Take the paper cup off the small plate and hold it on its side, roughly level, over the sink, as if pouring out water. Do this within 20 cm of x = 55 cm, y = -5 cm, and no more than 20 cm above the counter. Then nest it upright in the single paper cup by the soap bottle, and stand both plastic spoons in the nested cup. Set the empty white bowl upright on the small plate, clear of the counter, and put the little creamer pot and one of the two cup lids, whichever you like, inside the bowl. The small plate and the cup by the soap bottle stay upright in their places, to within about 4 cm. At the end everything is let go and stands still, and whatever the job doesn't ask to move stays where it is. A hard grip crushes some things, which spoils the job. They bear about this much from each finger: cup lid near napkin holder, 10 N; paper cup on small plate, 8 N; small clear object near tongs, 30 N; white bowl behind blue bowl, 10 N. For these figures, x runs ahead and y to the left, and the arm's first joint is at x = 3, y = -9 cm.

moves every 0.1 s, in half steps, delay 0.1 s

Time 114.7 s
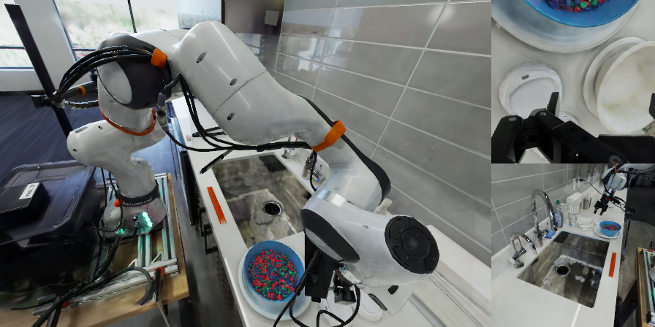C535 R567636321510593535508464593089e467518348

R530524457472450498500
R530524460472450498500
R532522458472448498500
R532522458472450498500
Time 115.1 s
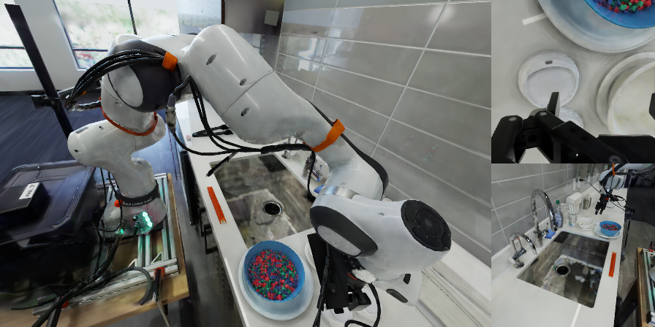C535 R568637317504597525489476596089e469520349

R532520467479462496500
R533520468480466498500
R533522468482466496500
R535522467480466495500
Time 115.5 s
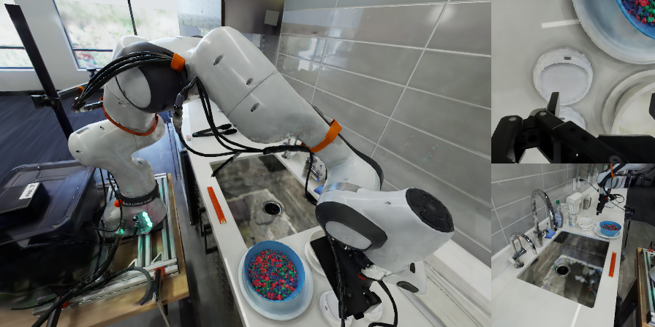C535 R568638313499599514470487595089e471521350

R535522467480466495500
R533522468479466496500
R532520470479464496500
R532518478484472496500
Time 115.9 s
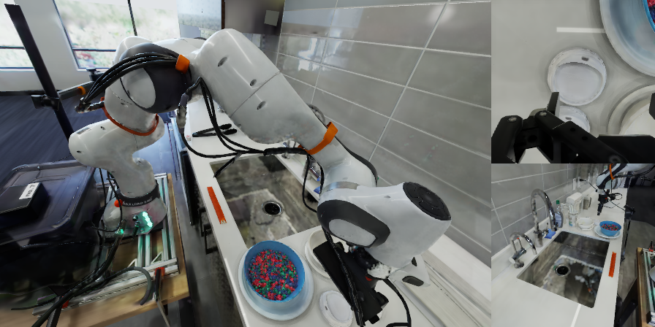C535 R569638310498600506459494591089e472521351

R529518484490482496500
R527516487496488496500
R525516488496492496500
R525516488496492496500
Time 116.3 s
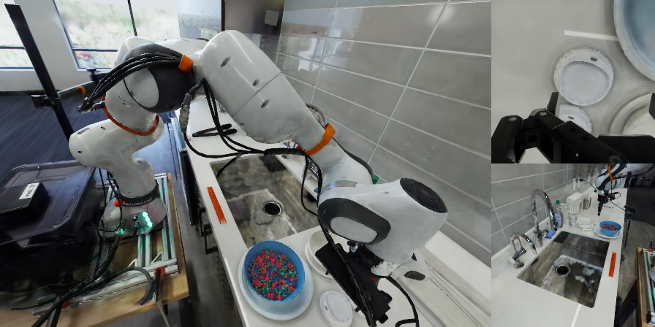C535 R570639308498600502453498588089e473521352

R525516491496492496500
R522516494497494497500
R518512495
R513506495
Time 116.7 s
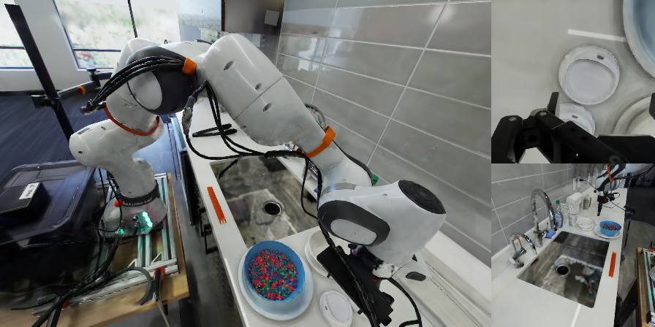C535 R572640308499600500450500587089e474522352

R507500496
R503496497
R499496499
R497496503
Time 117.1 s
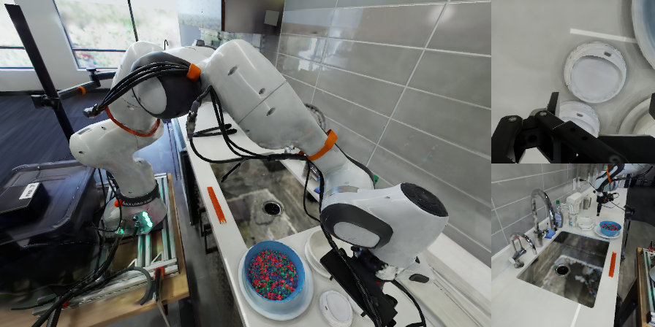C535 R573641307500600499450501586089e475524352

R496498504
R496498504
R496498504
R496498504
R496498504
R496498504
R496498504
R496498504
R496498504
R496498504
R497498503
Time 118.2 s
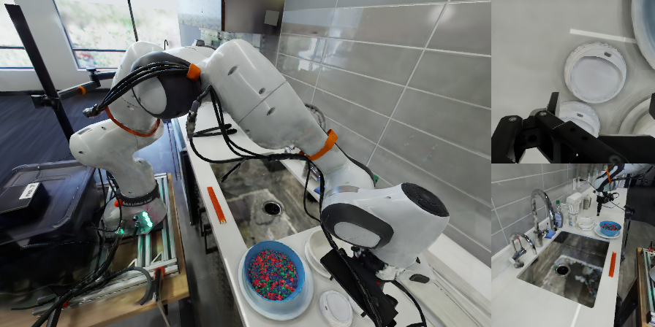C535 R573641307500600500450500586089e475524352

R497498503
R497520503
R497542503
R497564503
R501578501
R507580498
R510562496
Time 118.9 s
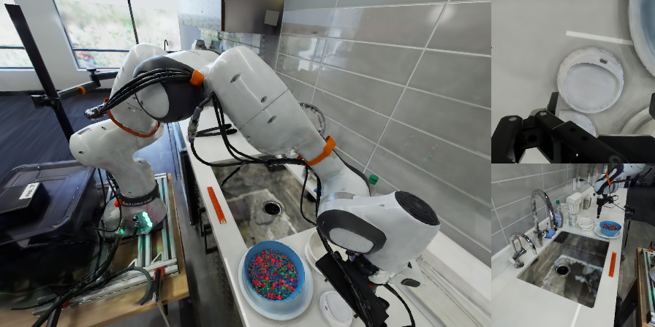C535 R571647308498600501450498586089e476526351

R511552494
R514540494
R515536493
R515534493
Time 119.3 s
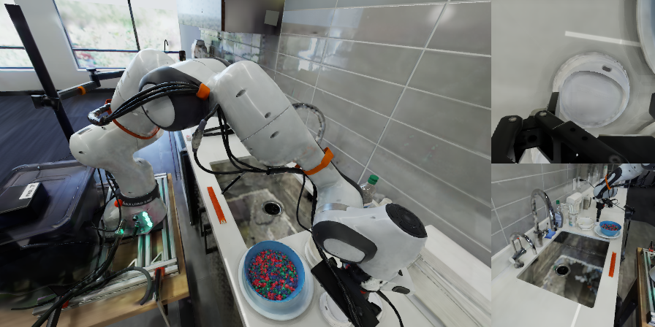C535 R571654308498600501450498586089e478529350

R515534493
R515534493
R517534491
R517532491
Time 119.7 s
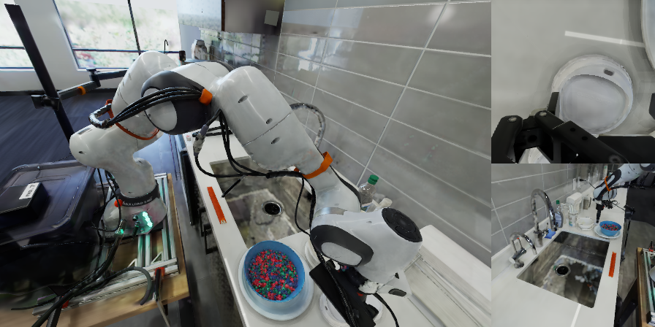C535 R571657309498600501450498586089e479530350

R517526491
R518520490
R518516490
R518512490
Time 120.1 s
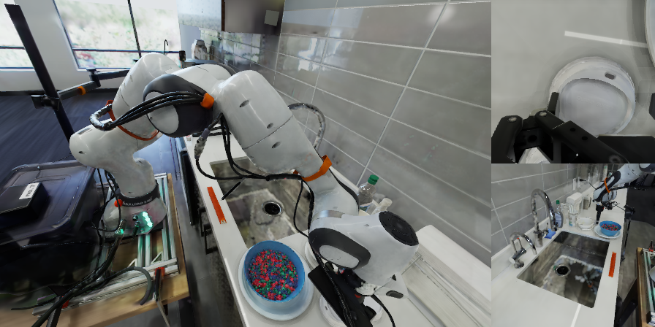C535 R570659309498600501450498586089e479531349

R518512490
R518512490
R514512491
R511512494
